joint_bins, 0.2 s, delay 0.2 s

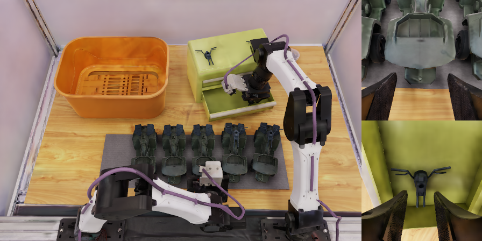R joints 10 130 114 -70 -12 -94, 458 -229 69, 3 21 -98, 97 24 8, 35. L joints -89 116 70 -42 -66 -89, 143 -42 46, 91 1 -42, 1 -100 0, 68. Camera -183 21 969, 51 2 -86, 1 -100 -1

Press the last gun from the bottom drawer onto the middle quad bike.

128 127 124 131 128 128 106 128 128 127 128 128 128 209
